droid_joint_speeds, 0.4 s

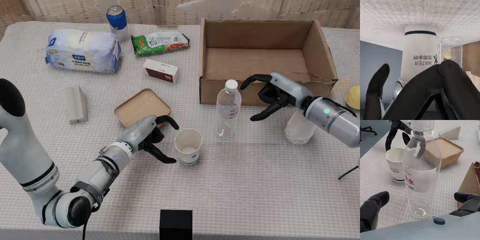R joints 41 -90 2 -57 -94 54 54, 443 -146 121, -20 91 -36, 98 22 0, 86, tips -3 85 134, -11 155 142, -18 80 87, -32 84 75, -49 86 65. L joints -66 -106 15 -95 33 85 -11, 349 42 67, 0 -93 -36, 100 0 -1, 87, tips 24 76 136, 40 150 145, 31 82 79, 47 86 69, 60 82 58. Camera -11 -21 729, 55 6 -84, 6 -100 -4

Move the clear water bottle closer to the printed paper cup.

[0.00, 0.00, 0.00, 0.00, 0.00, 0.00, 0.00, 0.09, 0.000, 0.000, 0.000, 0.000, 0.000, 0.000, 0.000, 0.000, 0.000, 0.000, 0.000, 0.000, 0.000, 0.000, 0.000, 0.07, 0.38, 0.15, 0.05, 0.45, -0.23, -0.54, 0.09, 0.000, 0.000, 0.000, 0.000, 0.000, 0.000, 0.000, 0.000, 0.000, 0.000, 0.000, 0.000, 0.000, 0.000, 0.000]
